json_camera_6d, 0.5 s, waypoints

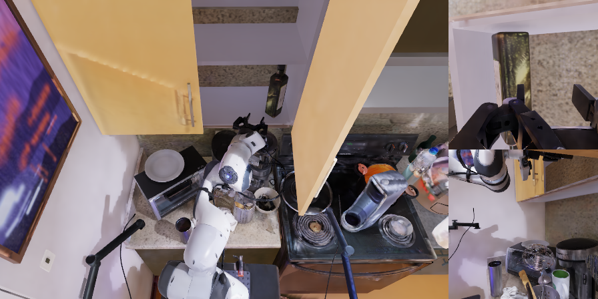R 132 -131 1166, 35 -64 69, -93 -31 18, 51. Camera 1528, 0 -61 -79
{"arm": {"position": [0.132, -0.131, 1.166], "rotation": [-0.101, 0.704, 0.703, -0.932, -0.315, 0.181], "gripper": 0.051}}

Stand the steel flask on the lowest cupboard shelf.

{"arm": {"position": [0.057, 0.040, 1.249], "rotation": [-0.031, 0.855, 0.518, -0.974, 0.090, -0.206], "gripper": 0.083}}
